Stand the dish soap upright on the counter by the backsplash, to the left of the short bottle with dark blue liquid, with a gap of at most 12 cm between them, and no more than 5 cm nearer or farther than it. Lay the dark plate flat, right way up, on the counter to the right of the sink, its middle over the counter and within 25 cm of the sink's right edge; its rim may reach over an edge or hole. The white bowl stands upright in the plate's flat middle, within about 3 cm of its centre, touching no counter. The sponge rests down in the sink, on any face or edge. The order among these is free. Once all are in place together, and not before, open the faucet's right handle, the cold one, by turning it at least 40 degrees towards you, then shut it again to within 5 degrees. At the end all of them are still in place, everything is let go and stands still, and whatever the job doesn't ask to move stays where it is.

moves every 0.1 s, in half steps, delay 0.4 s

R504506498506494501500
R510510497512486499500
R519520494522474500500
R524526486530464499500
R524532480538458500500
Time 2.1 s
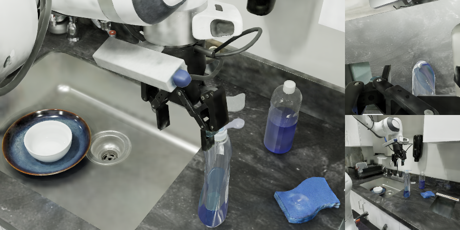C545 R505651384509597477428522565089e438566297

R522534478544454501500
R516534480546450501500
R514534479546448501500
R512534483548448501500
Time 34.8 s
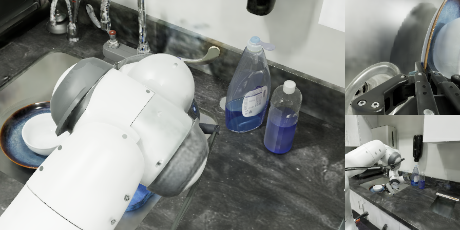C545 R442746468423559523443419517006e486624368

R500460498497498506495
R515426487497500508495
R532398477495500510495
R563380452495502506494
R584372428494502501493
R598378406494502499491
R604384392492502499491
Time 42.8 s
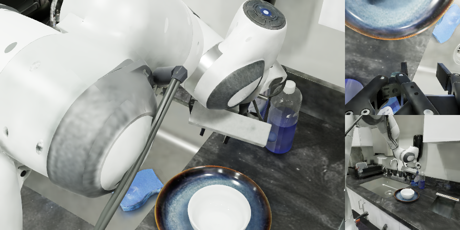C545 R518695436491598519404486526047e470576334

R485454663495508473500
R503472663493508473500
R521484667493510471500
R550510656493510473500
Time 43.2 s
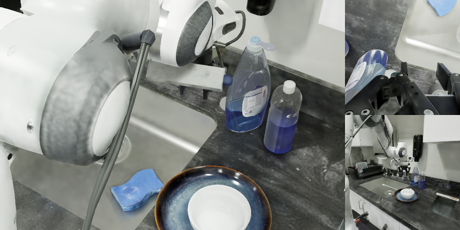C545 R509684457511597521404505527047e465578340

R573532646492510475500
R584548619494510479500
R585554597496510483500
R564544565495508489500
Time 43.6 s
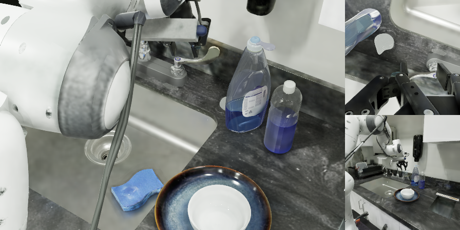C545 R507677479525595520406519528047e464587353

R542530540495508493500
R526516521494506497500
R515508510494506499500
R514508503494506499500
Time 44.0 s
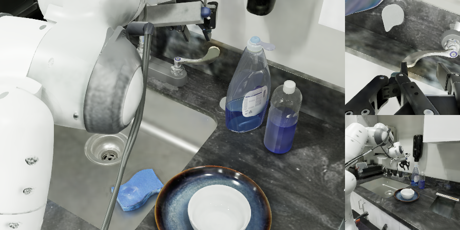C545 R516682493534592519409528530047e465599365

R512512499494504499500
R510512503
R510508503
R506500503
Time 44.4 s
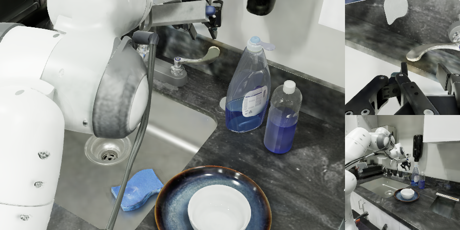C545 R518683496535592518409529531047e466605368

R504496502
R500494500
R498494498
R498498498
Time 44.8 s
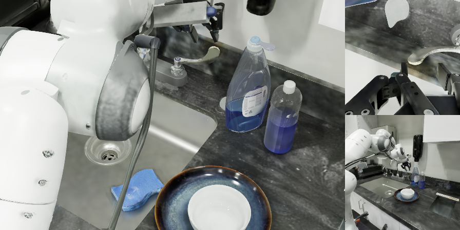C545 R519685496536592516410529531047e467607370

R498500496
R498500496
R498500496
R498500496
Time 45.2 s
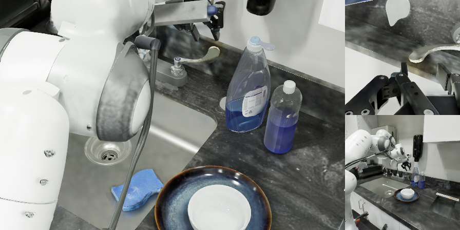C545 R520685496536592516410530531047e467608370

R498500496
R498500496
R508518499
R518538500
R524550504
R525556511
R522552518
R522546524506498501500
R519530526508498501500
R515516526508498501500
R512506523508498501500
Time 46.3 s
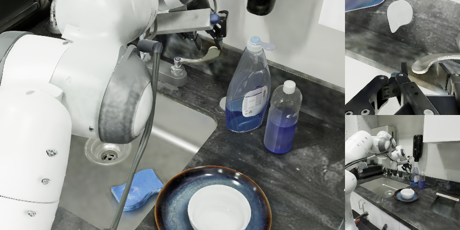C545 R522692494536592513410531531047e468610371

R510502523506498501500
R508500521506498501500
R508502521506498501500
R506504517506498501460
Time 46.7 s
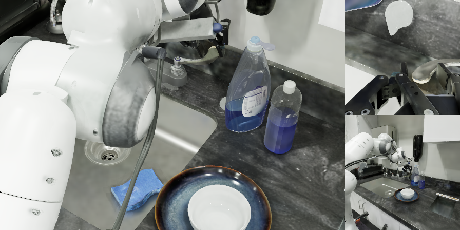C545 R523695495536592513410531531047e468612372

R505506513504498500460
R501504508502498500460
R502502502502500500465
R506500501502500500470
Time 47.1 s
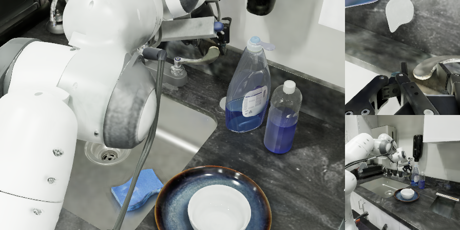C545 R524695497536592516410530532040e469613372

R506500501502500500470
R506500501502500500470
R506500501
R506500501
